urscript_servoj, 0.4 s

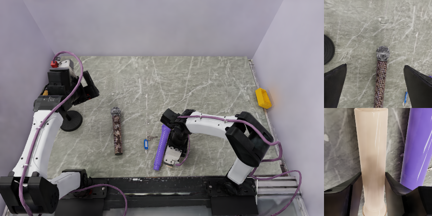R joints 49 97 54 -47 -11 -114, 189 -85 26, -14 14 -98, 30 95 10, 33. L joints 0 65 62 -38 2 -22, 322 283 234, 76 -4 -65, 20 -93 30, 87. Camera -181 9 964, 51 -3 -86, -2 -100 3
servoj([0.8588, 1.6924, 0.9484, -0.8179, -0.1999, -1.9891]) # right
rq_move(159) # right
servoj([-0.0065, 1.1381, 1.0829, -0.6557, 0.0340, -0.3868]) # left
rq_move(0) # left

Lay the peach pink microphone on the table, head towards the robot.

servoj([0.8351, 1.7042, 1.2904, -1.0980, -0.1984, -1.6508]) # right
rq_move(210) # right
